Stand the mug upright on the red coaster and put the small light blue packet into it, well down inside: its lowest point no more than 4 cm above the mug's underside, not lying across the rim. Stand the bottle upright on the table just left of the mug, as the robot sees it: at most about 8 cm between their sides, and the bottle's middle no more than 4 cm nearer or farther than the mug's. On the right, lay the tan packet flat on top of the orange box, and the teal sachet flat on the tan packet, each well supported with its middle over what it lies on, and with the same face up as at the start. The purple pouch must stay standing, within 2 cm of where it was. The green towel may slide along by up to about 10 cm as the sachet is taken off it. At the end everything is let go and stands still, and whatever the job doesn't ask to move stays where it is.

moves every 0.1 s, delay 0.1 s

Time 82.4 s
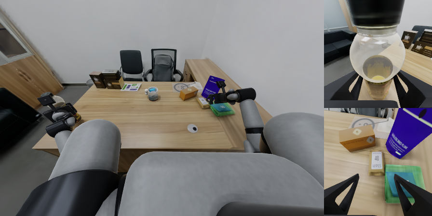C546 R595615377487570570598500519088e595596265 L348606343435522573574500567067e442606251

L500496500
L500496500
L500497500
L500498500
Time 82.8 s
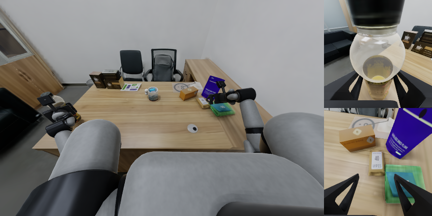C546 R595615377487570570598500519088e595596265 L348605343435521573574500567067e443606251

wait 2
R498507506 L509499507500501500490
R497515512 L518499513500503500490
R494526518499499499500 L532499524500506500490
R494531523 L540503528500507500490
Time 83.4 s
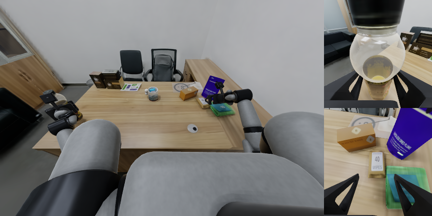C546 R594621381486571569598500520088e594595267 L355603348437520575577500564067e444606251

R494532525 L546503531499507500490
R495530524500500500500 L547504531499507500490
R496525516 L547503532499508500490e516505511
R497519508 L547502533500508500490e517504513
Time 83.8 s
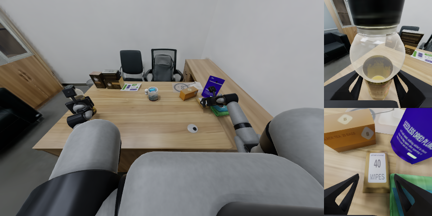C546 R593635390485571568598501520088e591594273 L374604361445521581583502556067e448608254

R497517504 L549499536501509499490
R498519502 L549498536501509499490
R498514499 L546497533500507500490
R498510496 L547498533500507501490e516499517
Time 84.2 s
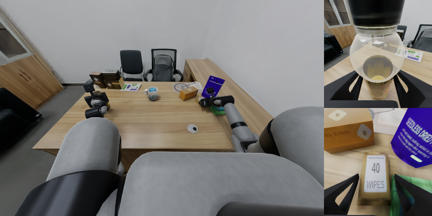C546 R593637393486569571598499521088e589594275 L394604375456521587589501545067e453609259

R497509495 L548498534500508500490e518498519
R497509495 L549499535501509499490
R498509495498500500460 L549501536500509499490
R498508495498500500460 L548502535500508499490
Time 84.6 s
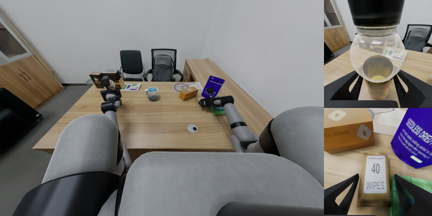C546 R593637393486569571598498521074e589594275 L414604389467521592594501534067e458608266

R498508495498500500460 L547499535500508500490e517492522
R498508495498500500460 L548497535501508500490e519491524
R498499494498500500460 L551498536501509499490
R498490494498500500460 L552499536501509500490
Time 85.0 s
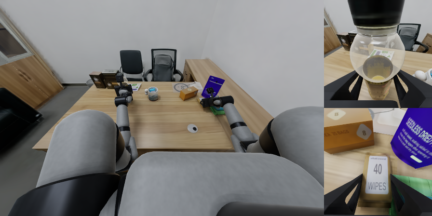C546 R592637393486570570598499521065e589594275 L434604403477522595597500524067e463604275

R499475495 L541502530501507500490
R502461498 L534505524500506500490
R500451506 L521511514500504500490e514494510
R501446512504501499490 L512514508e514498505
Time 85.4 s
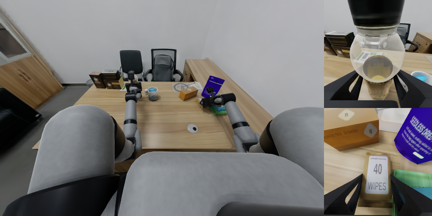C546 R590631389484573566598501521065e590593274 L446606412484521597599501516067e466601281

R498451515504500499490 L509516504
R498459514504500499490 L506517502
R500474509503501499490 L504509501
R501484506503501499490 L504505500
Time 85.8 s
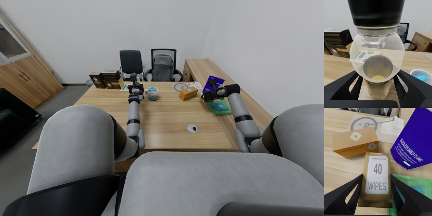C546 R589620392485573567598501521065e591590277 L448611413484521597599500516067e469600282

R501487505 L503502500500501500524
R502487505 L504502500500501500524
R502487505 L504502500500501500521
R502487505 L504502500
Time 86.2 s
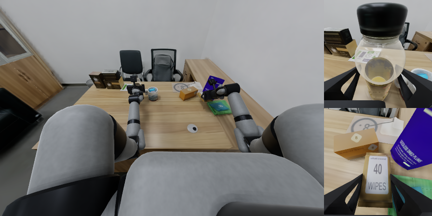C546 R589620392485572567598500521065e591590278 L448611413484521597599500516089e469600282

R502488504 L503502500
R502492503 L502502500
R502496502
R501498501
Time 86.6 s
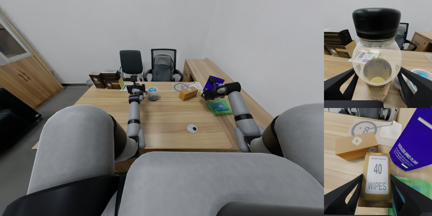C546 R589618393486571569598499521065e591590278 L448610414485520597599500515089e469600282

hold
hold
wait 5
R498491502500502500490 L501498491500501500500
R495484504500504500490 L503497482499502500500
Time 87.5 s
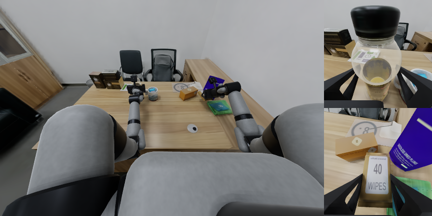C546 R589617393487572569598499519065e588590280 L449610413485519597599500515089e469602280

R483485514501513501490 L506497468498504500500
R473490522501522501490 L505498458498506500500
R462497525500524502490 L513496451497508500500
R459499524500523503490 L521495448497509500500
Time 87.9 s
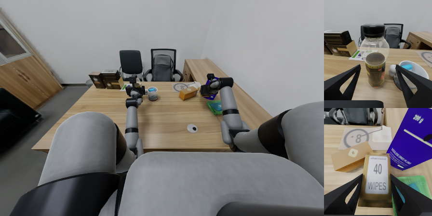C546 R583613400507571570600498491065e573589288 L452607398493521597600500507089e467609268

R463496526501518502490 L534486456498511500500
R462494529502512502490 L540484464497511500500
R465495530502505501490e461464523 L547484475498515500500
R468496530e470457522 L549483483499518501500
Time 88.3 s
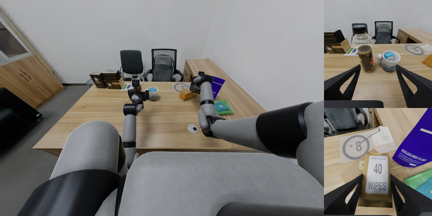C546 R571614410522571567595499470065e553581298 L468601383510523597599500490089e464613257

R472501523 L550488491498521501500
R478504515501497501490 L552489496498524501500
R493508507 L548487500499523502500
R501511502 L545490501498522502500
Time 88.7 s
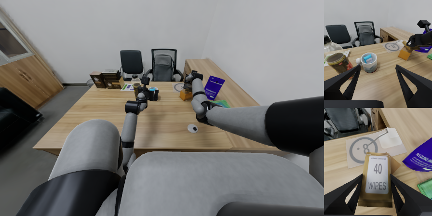C546 R562617417519572567596501472065e546570304 L489596381540525588591500459089e459611258

R504507501e493495501 L534495501498517501500
R504504499e490495500 L525496501498512501500
R497503499500499500526 L513498500499506501500
R493501500500499501526 L504498500e493495503
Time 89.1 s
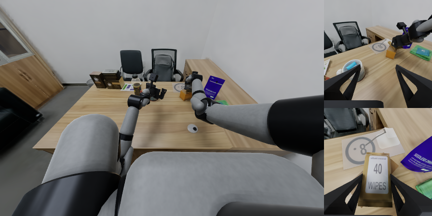C546 R565618417521571568596499471067e545568304 L501594381555527579582500443089e455608263

R497502500500499501522
R500502500500499501505
hold
hold
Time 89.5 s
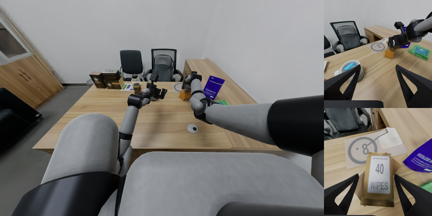C546 R563618417520571568596500472089e544568304 L500595381555528579582500442089e454607264

hold
hold
hold
hold
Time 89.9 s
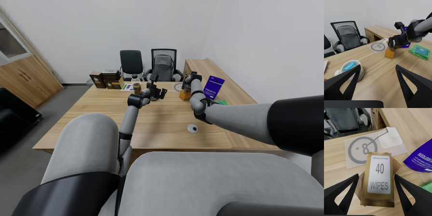C546 R563618417519571568596500472089e544570304 L500595381555528579582500442089e453607264

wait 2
R498490494
R497482488
R494473479500499499500
R492468472499497499500
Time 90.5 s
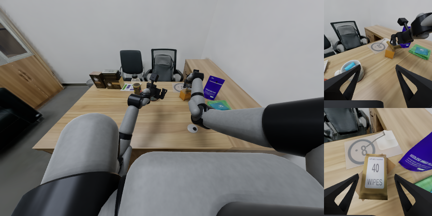C546 R564610413521570569596499472089e544577300 L500595381555528579582500442089e453607264

R509481471498487493488
R523496473498477486488
R542511469496476480482e580536471
R547514468496476480489
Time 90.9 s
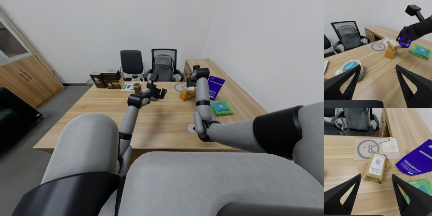C546 R568604402510568573599484501071e559589291 L500595381555528579582500442089e453607264

R542507471497474480483
R539503473498473480489
R538501474499473480483
R537504473498473480489
